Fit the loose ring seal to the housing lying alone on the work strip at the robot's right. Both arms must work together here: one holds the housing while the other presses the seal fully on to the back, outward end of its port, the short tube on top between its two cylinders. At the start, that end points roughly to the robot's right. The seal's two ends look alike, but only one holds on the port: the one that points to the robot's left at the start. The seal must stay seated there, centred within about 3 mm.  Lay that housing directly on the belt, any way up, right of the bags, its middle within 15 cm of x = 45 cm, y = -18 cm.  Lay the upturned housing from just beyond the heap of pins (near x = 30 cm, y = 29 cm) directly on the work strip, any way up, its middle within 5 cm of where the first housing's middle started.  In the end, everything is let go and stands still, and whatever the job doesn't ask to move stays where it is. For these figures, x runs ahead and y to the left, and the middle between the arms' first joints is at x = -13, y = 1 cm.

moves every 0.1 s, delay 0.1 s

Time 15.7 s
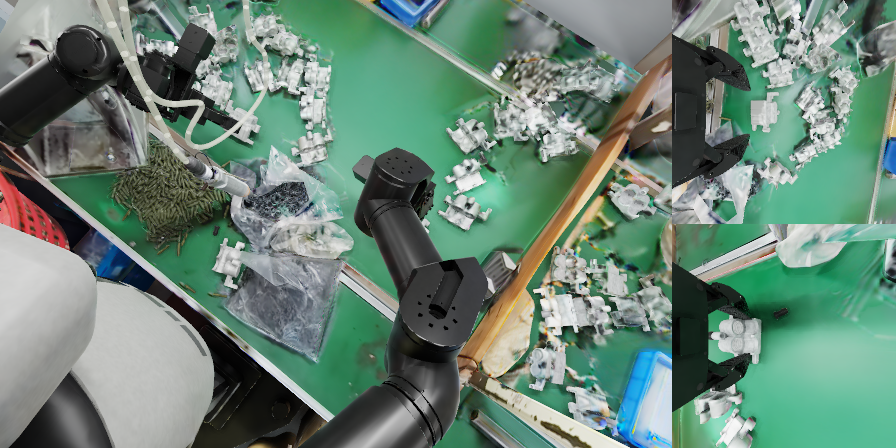C578 R545730292517597484564501577066e526617238 L435709355523595521585491448082e355639304

R501500503 L499503497
R501500503 L499503497
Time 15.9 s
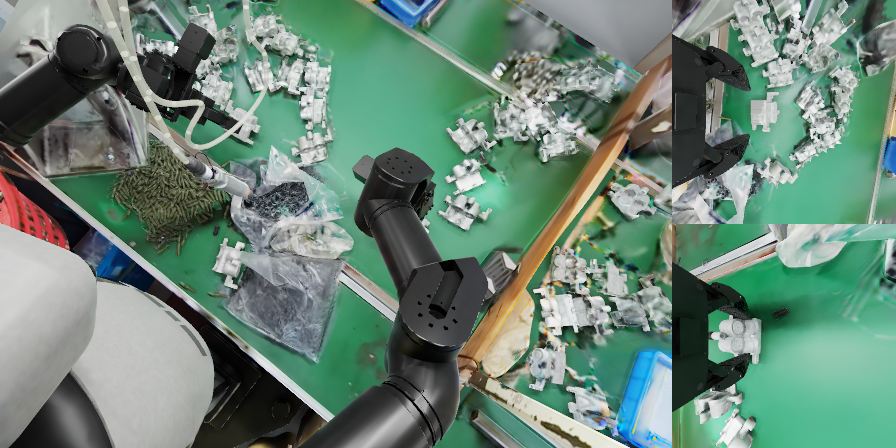C578 R545730292517597484564501577066e526617238 L435709355523595521585491448082e355639304

R501500503 L499503497
R501500503 L499502498
R501500503
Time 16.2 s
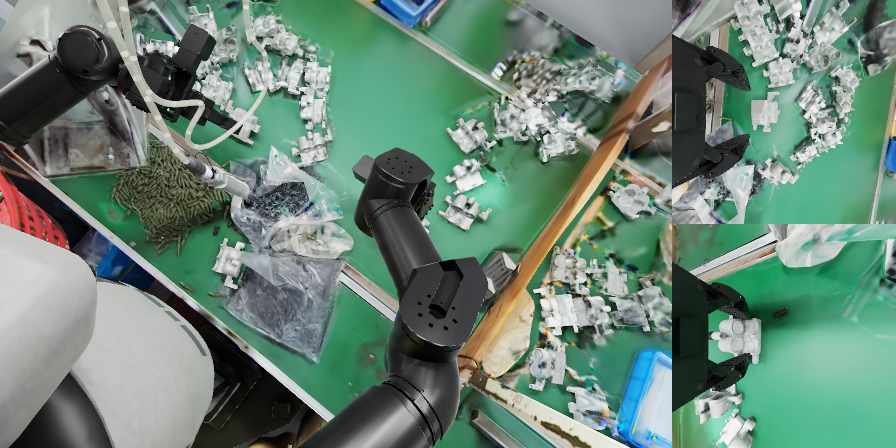C578 R545730292517597484564501577066e526617238 L435710355523595521585491448082e355639304

R501500503
R501500503
R501500503
R501500503
R501500503
R501500503501499499517 L500501501498500502500
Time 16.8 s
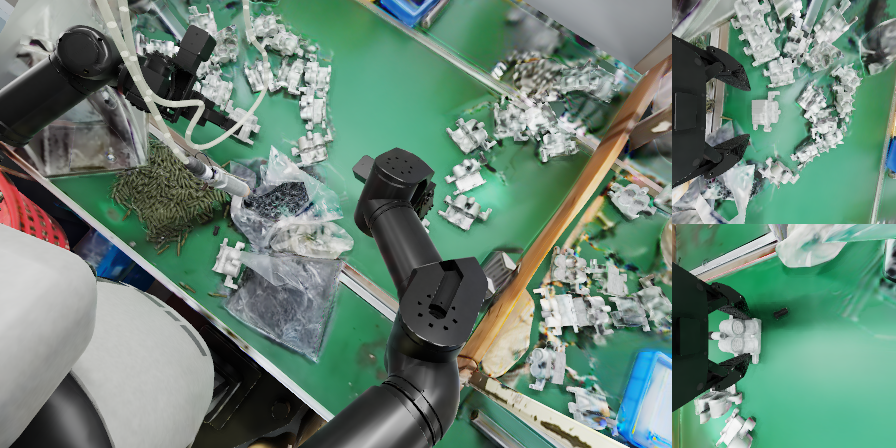C578 R545730292517597484564501577066e526617238 L435710355523595521585491448082e355639304

R501500503501499499517 L501503501496500504500
R501500503501499499515 L505505505492500509500
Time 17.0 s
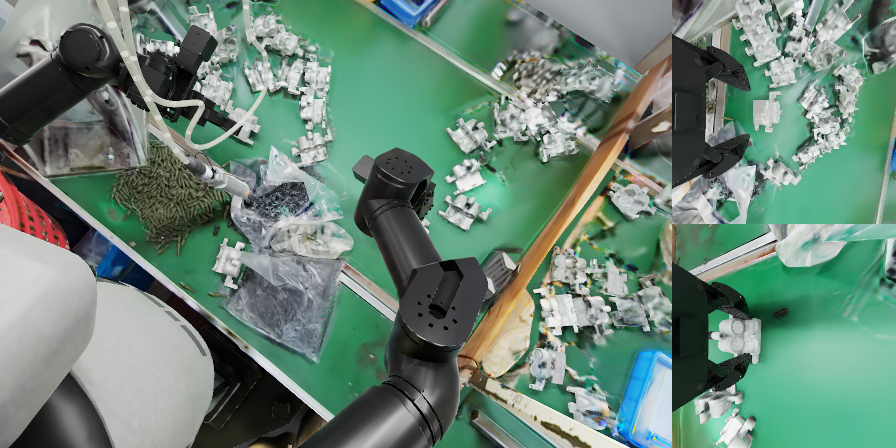C578 R546730292519597485564500577076e526617238 L435711355520596518585492448082e358638306

R499500501500500500507 L507509505488500513500
R498498501 L510513508488500512500
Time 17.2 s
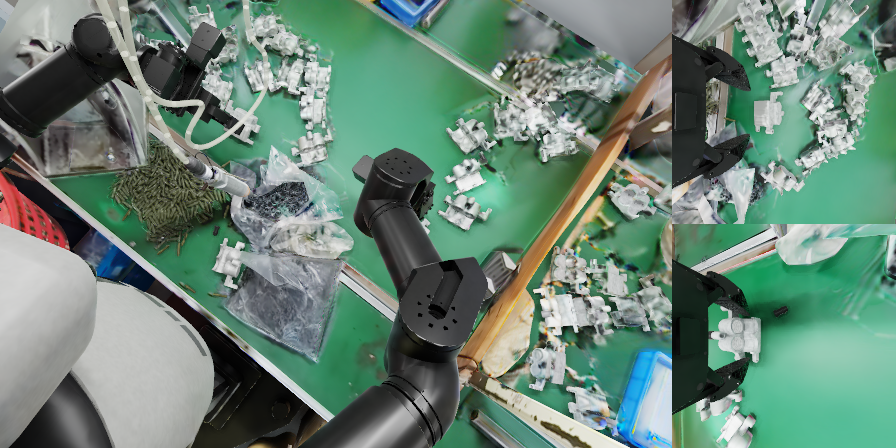C578 R545730292519597485564500577082e526617238 L435713355511599509586495448082e366637311

R498496501 L508518506489500511500
R498486502 L505522504494500508500e531486518
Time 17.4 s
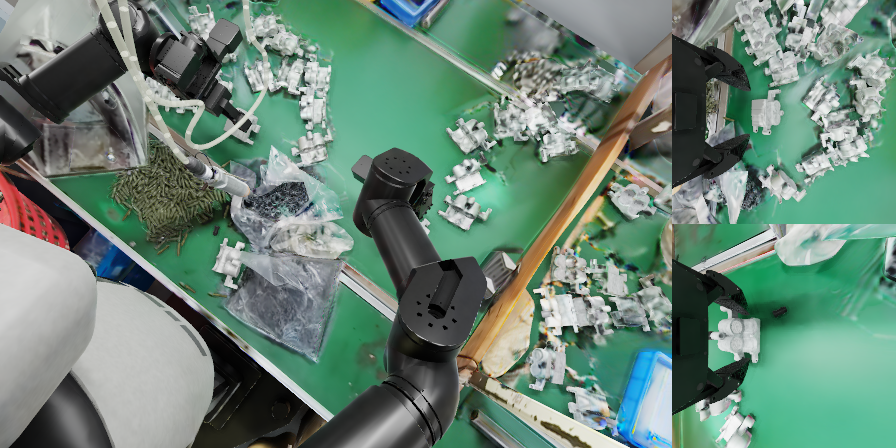C578 R545730293518597485563500577082e526617239 L436716356506600503586497449082e373636315

R498476504 L503524502498500504500e518490511
R498470506 L497521502
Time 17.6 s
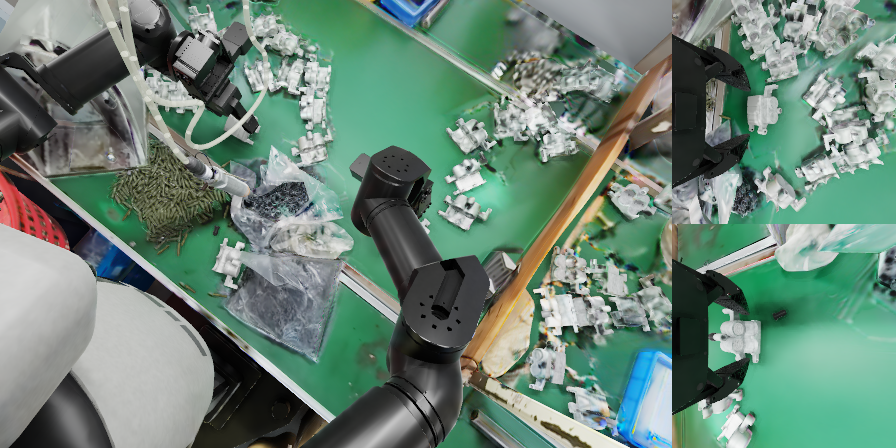C578 R544727293518597484564500577082e527615238 L438720357502600499586498449082e379634318

R496469507 L497517501
R498476505 L502509499
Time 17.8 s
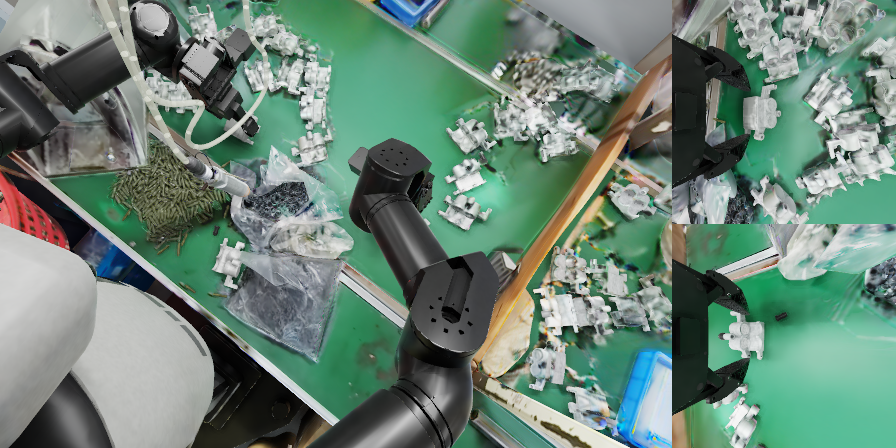C578 R543721294518597484564500577082e529612239 L437725357501600500586499449082e380633318

R499484503 L501505499
R501493500 L502501500
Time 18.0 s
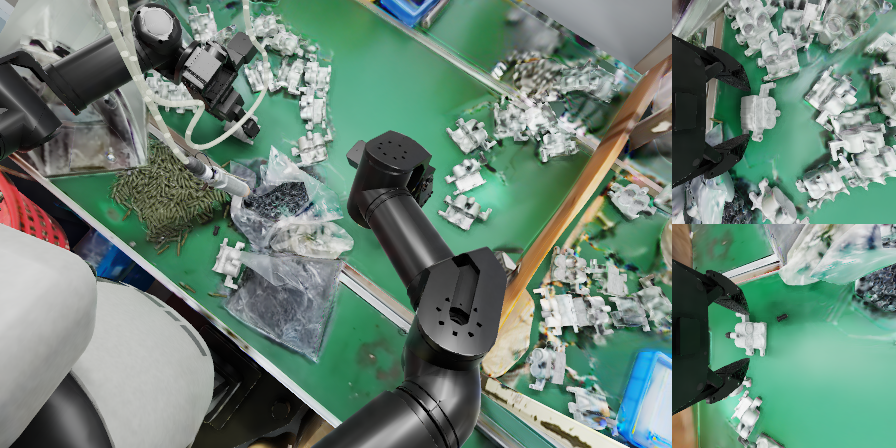C578 R542716295518597485563500577082e530609239 L437727357501600499586499449082e381633318

R502497500
R502499499 L501499501499500500460
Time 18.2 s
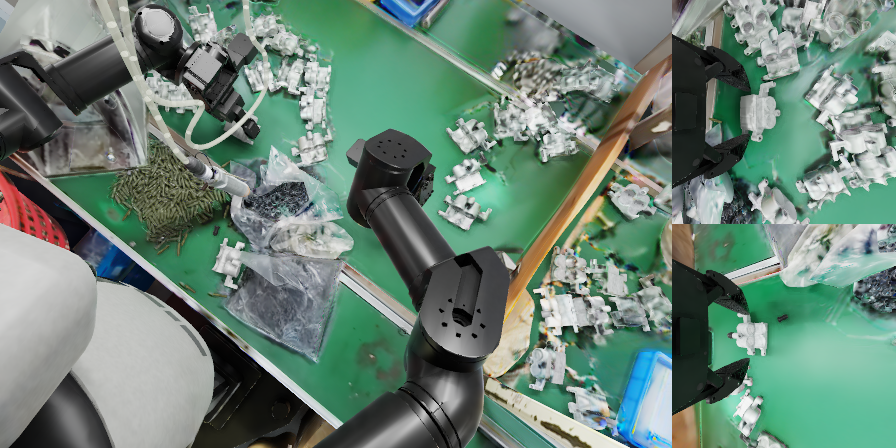C578 R542716295518597485563500577082e531609239 L437727357500600499586499449082e381633318

R502499499e500504497 L501499500499500500460
R502499499 L501499500500500500460
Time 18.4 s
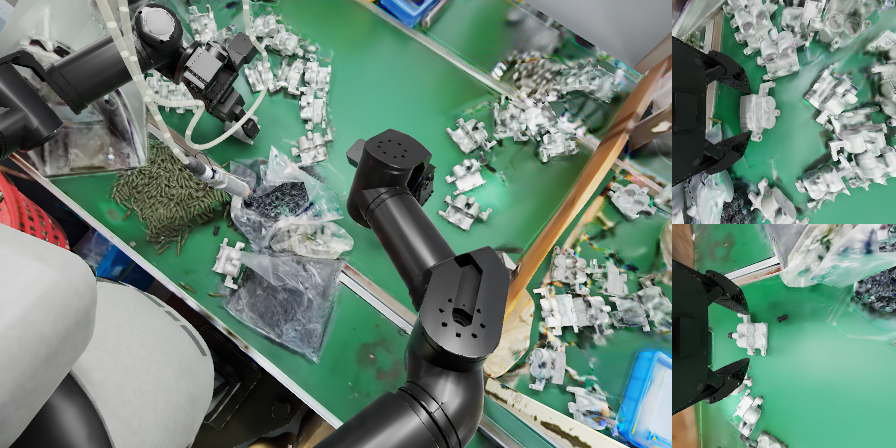C578 R542715295519597485563500577082e531609239 L437727357501600499586499449071e381633318

R499501499 L501499500500500500460
L501499500500500500460
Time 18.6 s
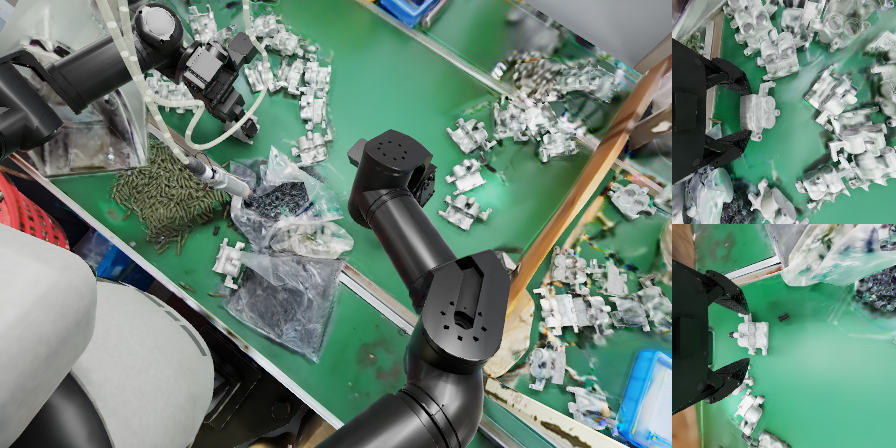C578 R542715295518597485564500577082e531610238 L437727357500600499586499449066e381633319

L500500500500500500460
hold
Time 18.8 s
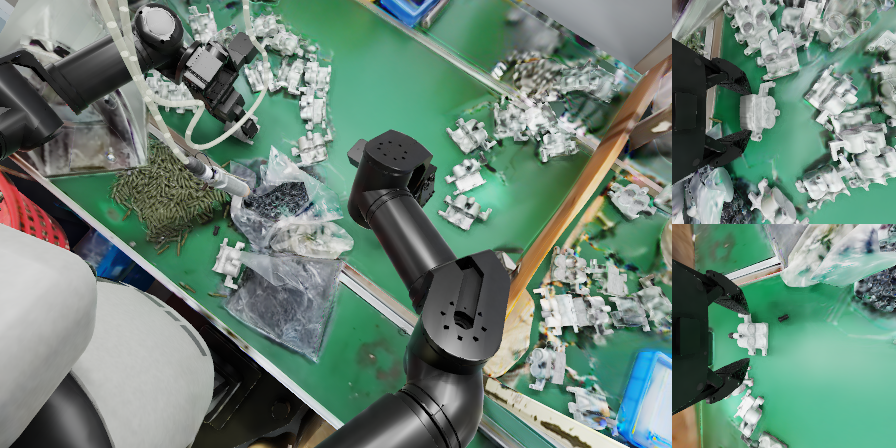C578 R542716295518597485564500577082e531610238 L437727357500600499586499449066e381633319

hold
hold
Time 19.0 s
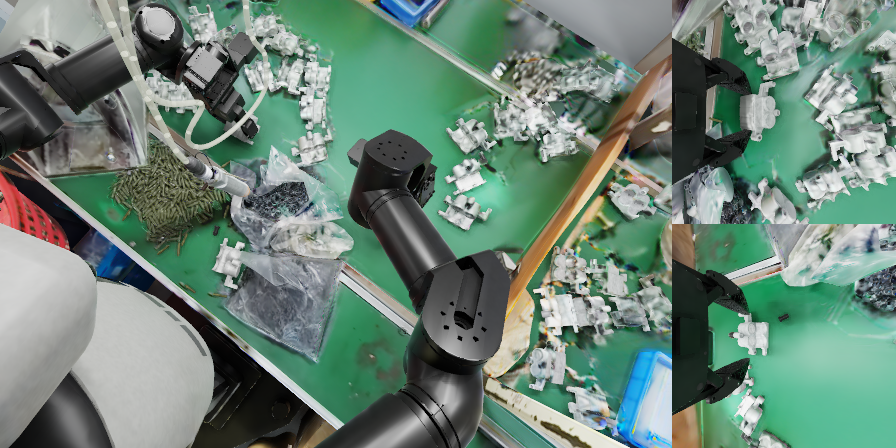C578 R543715295519597485564500577082e531610238 L437727357500600499586499449066e381633319

hold
R500499500502501500506 L499495500
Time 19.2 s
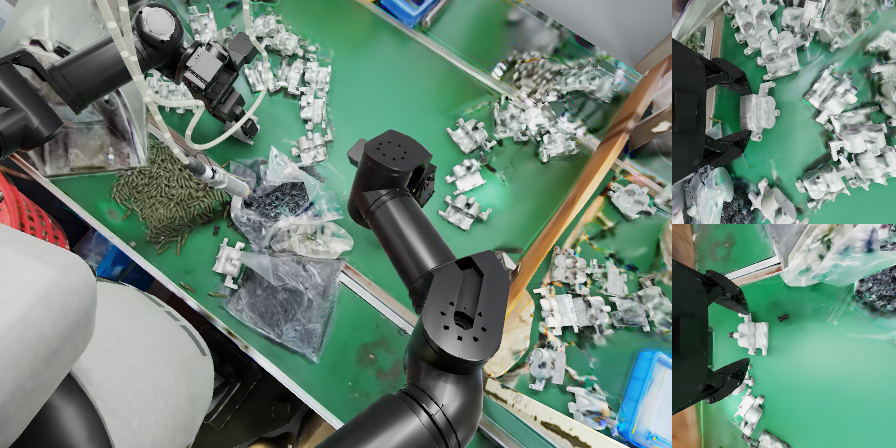C578 R543715295519597485564500577082e531610238 L437727357500600499586499449066e381633318

R500497500505501499506 L498490501
R500495499511503498505 L496480501501499499490
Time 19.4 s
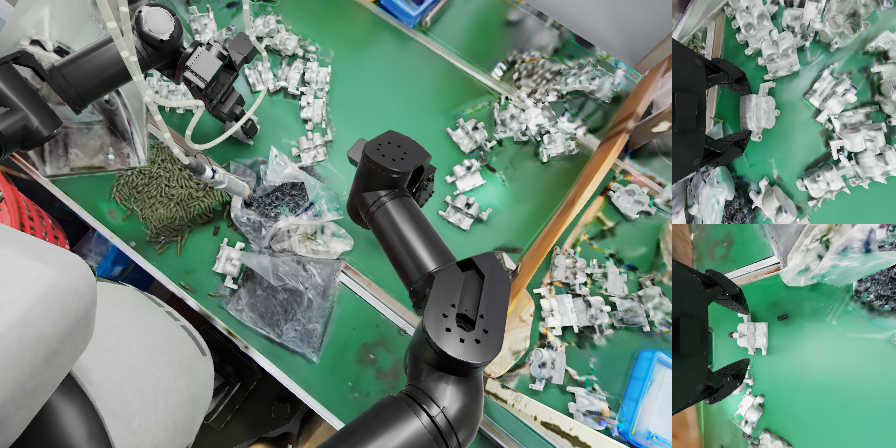C578 R543715295519597488564497577086e532610236 L438725356500600499586499449066e380633318

R499493499516504497500 L493473501
R497492497520505498500 L490472496505495494490
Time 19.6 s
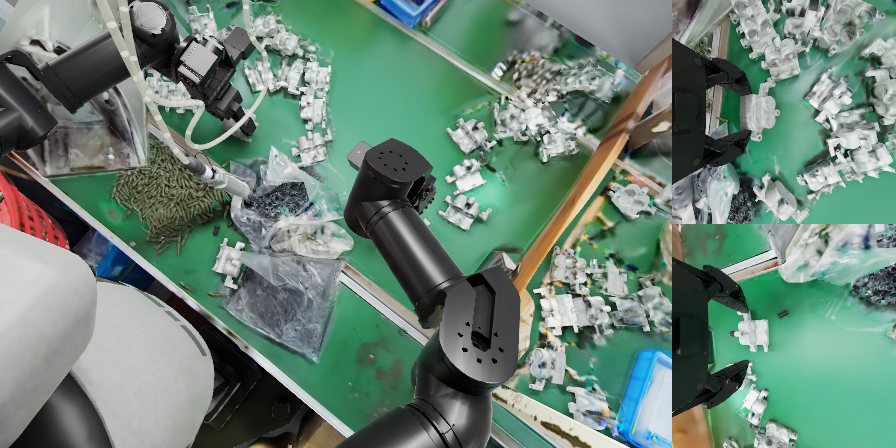C578 R543713295522597499566486574088e536612229 L436719356501600499586499449066e376633318

R496491497522506498500 L488474491508491490490e436501483
R496490496523507497500 L482481482511488486490e420499469
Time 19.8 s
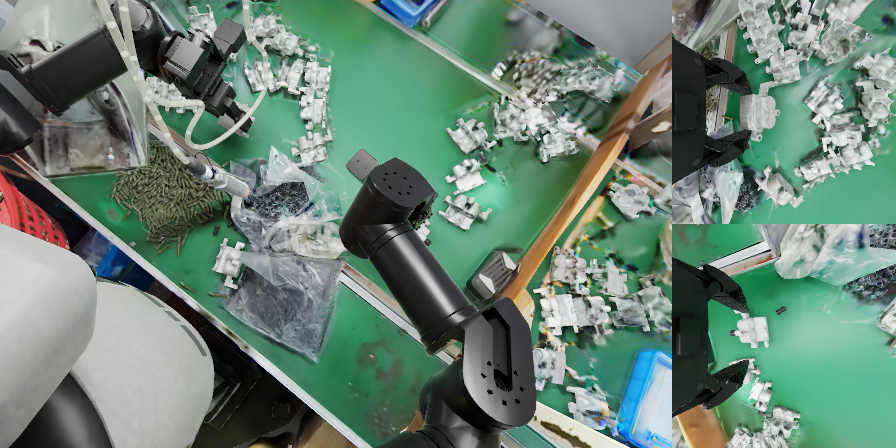C578 R544711295525596514569473567088e538616219 L435714355509600505590495456066e365634314

R495490497523507497500 L481486477514487483490
R495490496523507497500 L480488472515486482490
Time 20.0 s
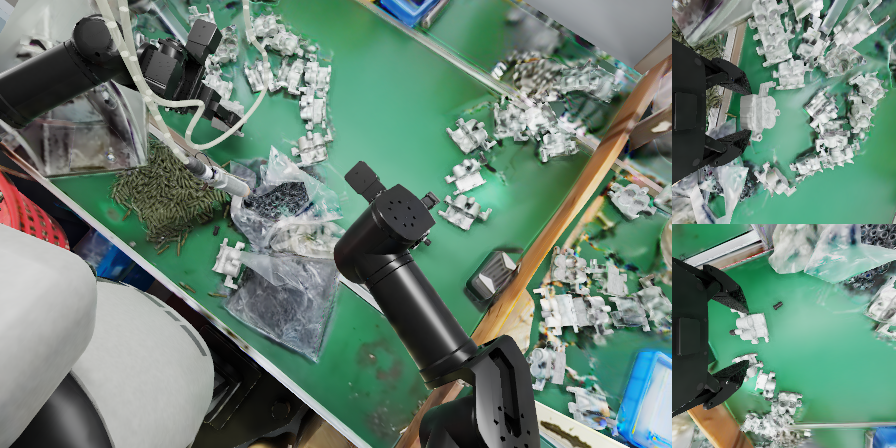C578 R543709296528591529570460558088e538622209 L433711352520596517593487464066e350633306

R498490494523507497500 L480488470514485481490
R497491493522506497500 L480488469513485481490
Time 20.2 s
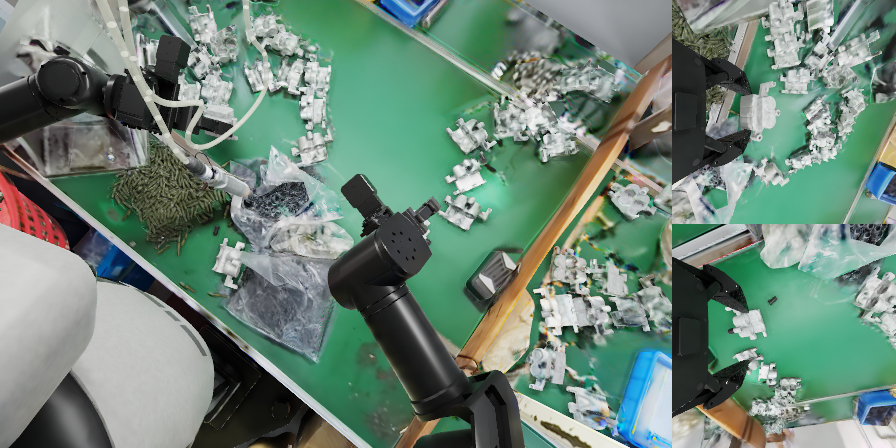C578 R543706296533584543572448547088e536627198 L430708347531590531594477473066e336632294

R497492492522506497500 L479489469513484481490
R491492487520502498500 L481490467512485481490
